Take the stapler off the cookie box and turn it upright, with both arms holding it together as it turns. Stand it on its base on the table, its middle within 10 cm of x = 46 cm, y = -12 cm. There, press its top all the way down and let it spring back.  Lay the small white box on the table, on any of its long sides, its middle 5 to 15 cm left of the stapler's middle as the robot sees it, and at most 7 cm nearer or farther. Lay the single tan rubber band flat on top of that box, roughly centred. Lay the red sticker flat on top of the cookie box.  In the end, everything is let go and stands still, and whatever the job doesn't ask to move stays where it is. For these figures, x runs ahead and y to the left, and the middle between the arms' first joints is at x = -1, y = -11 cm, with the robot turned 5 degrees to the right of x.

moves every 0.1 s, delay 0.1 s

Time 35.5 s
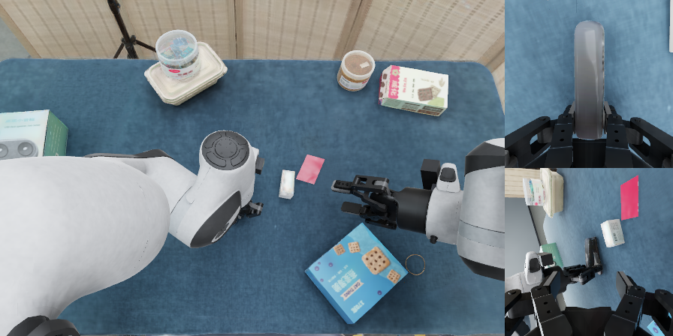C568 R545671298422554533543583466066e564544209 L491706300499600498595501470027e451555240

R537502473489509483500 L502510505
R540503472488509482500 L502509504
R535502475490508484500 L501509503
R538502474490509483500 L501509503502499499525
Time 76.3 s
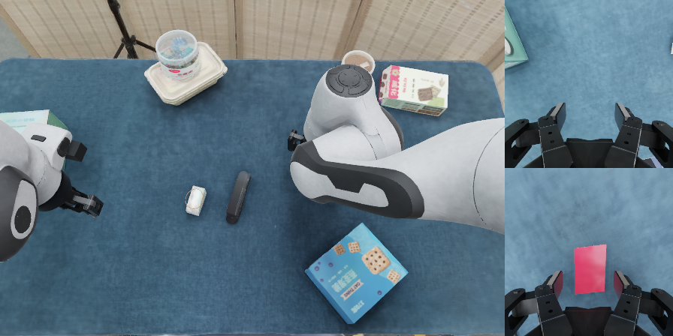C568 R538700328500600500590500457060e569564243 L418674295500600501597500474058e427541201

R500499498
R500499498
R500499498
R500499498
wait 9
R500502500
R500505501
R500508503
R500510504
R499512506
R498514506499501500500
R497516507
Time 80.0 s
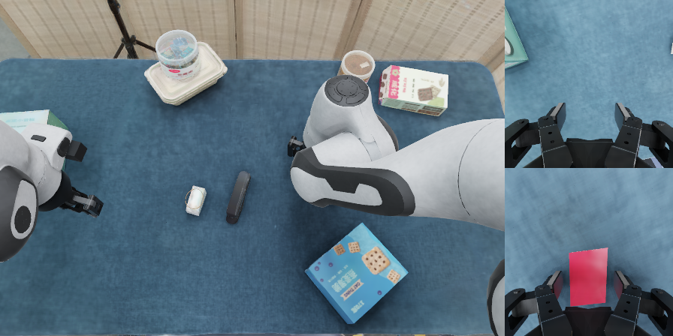C568 R538708328499600499590500456060e569568247 L418674295500600501597500474058e427541201

hold
hold
hold
hold
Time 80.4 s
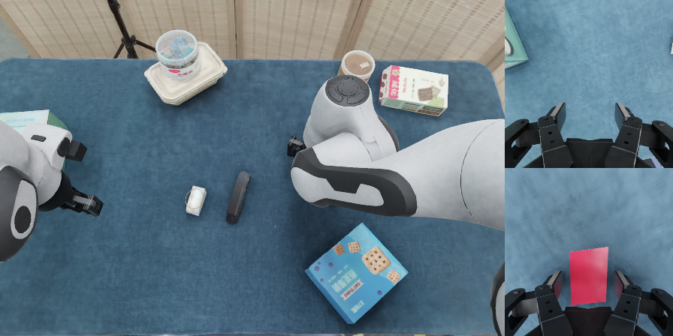C568 R538708328499600499590500456060e569568246 L418674295500600501597500474058e427541201

hold
hold
hold
R500502500500501500494
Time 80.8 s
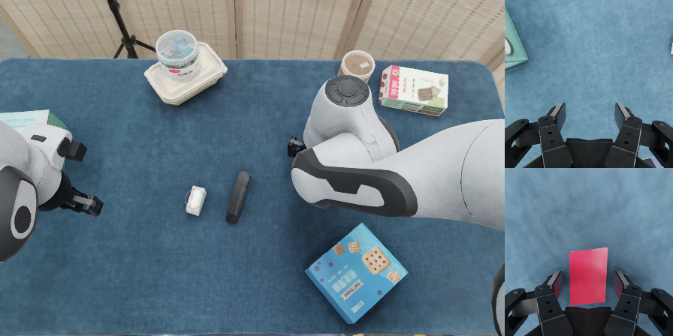C568 R538708328499600499590500457060e569568246 L418674295500600501597500474058e427541201

R500503500500501500494
R500502500500500500489
R499501500500500500493
R499501500500500500490
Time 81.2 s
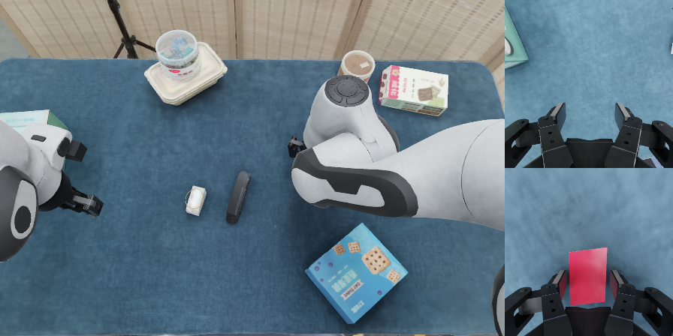C568 R539707328500600499590500457049e569568246 L418674295500600501597500474058e427541201

R499502500499500500494
R499502500500500500460
R499503500499500500460
R500503500499500500460
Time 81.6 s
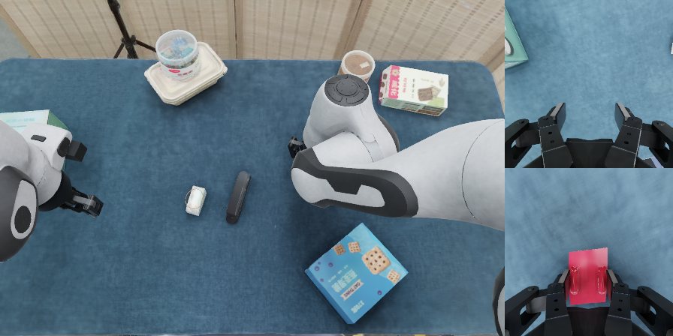C568 R538707328500600499590500457040e569568246 L418674295500600501597500474058e427541201

R500503500499500500460
R500503500
R500503500
R500503500
R500503500
R500503500
R500503500
R500503500
R500503500
R500503500
R500503500
R500503500
R500503500
R500503500
R500499500
R500494500
R500482498
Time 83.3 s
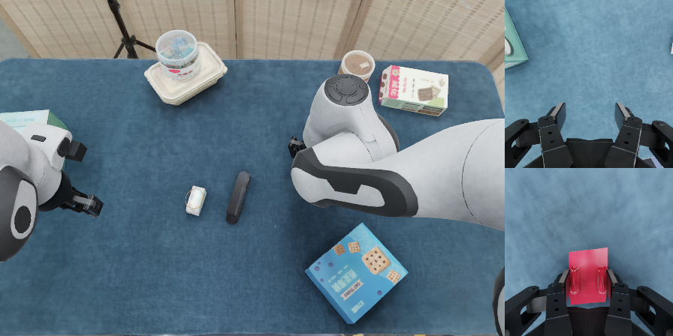C568 R538707328500600499590500457040e569568246 L418674295500600501597500474058e427541201

R500470497
R503454491
R506440485
R512438469
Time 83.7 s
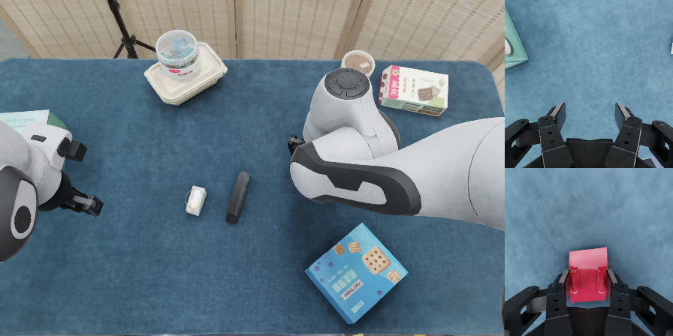C568 R538703327499600497590499456040e569565243 L418674295500600501597500474058e427541201

R517442454
R520457443
R522471438
R522480439
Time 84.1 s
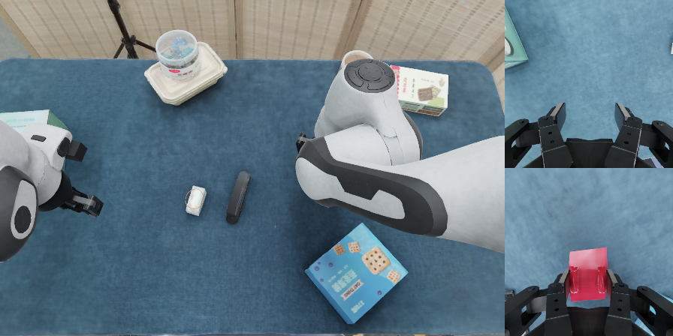C568 R541689319498600496590500456040e568555232 L418674295500600501597500474058e427541201

R521486442503499499490
R521489444504499499490
R521490446504499499490
R522490446505500498490
